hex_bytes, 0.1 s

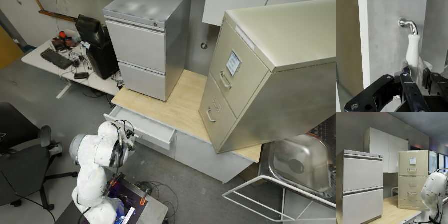R -277 1202 608, 31 70 65, -29 72 -63, 13. Camera 1116, 0 82 57, 100 0 0

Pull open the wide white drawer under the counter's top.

7FE88477C800800800FFF
